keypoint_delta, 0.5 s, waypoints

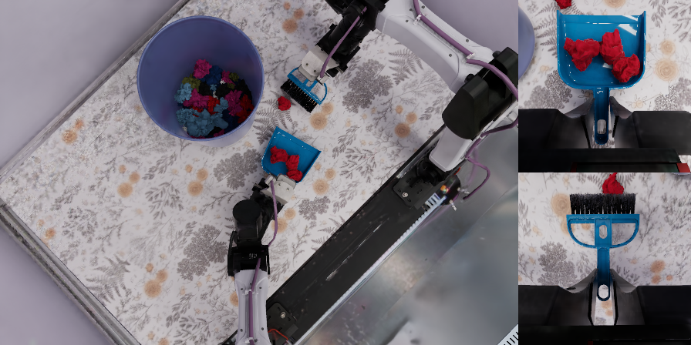R 157 856 295, -33 89 -31, -75 -5 66, 18. L 33 931 10, 39 54 74, 87 4 -49, 21. Camera 970, 0 100 4, 100 0 0

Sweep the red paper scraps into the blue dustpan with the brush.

R522523535496492491520496465 L503479553457505519491507493
